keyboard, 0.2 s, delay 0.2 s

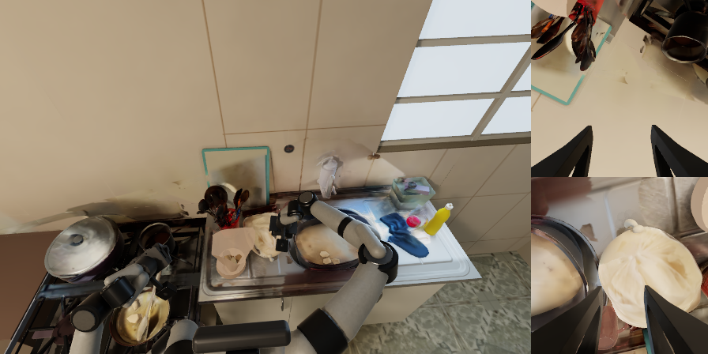R 41 888 548, -11 99 3, -99 -11 11, 32. L -339 713 388, -4 63 78, -83 41 -37, 47. Camera 1221, -1 71 71, 100 2 0

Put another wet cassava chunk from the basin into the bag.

R> d20 f15 w5 e2 l1 L> z2
